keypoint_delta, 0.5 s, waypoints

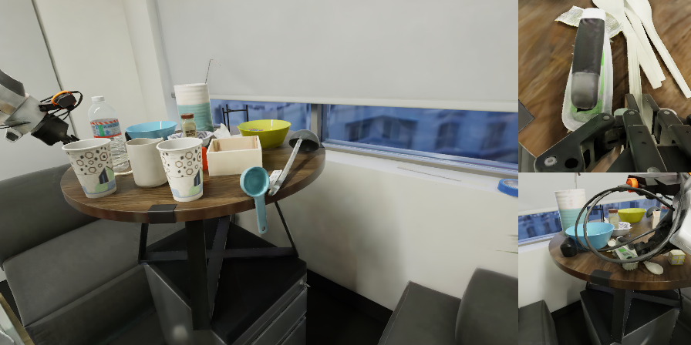R -484 231 740, 48 76 43, 67 0 -74, 12. Camera 246, -2 37 93, 100 5 0

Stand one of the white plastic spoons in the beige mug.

R489463488509501491492501509
